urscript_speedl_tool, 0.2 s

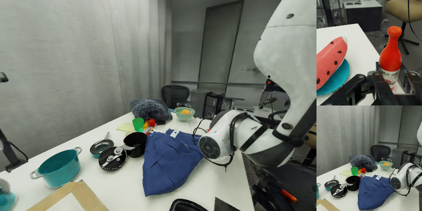R 410 354 451, 74 36 56, 61 -3 -79, 30. Camera 410, 0 33 94, 100 1 0

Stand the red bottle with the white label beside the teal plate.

speedl(in_tool([-0.019, 0.000, 0.007, 0.01, -0.03, -0.01]), a=5)
rq_move(255)
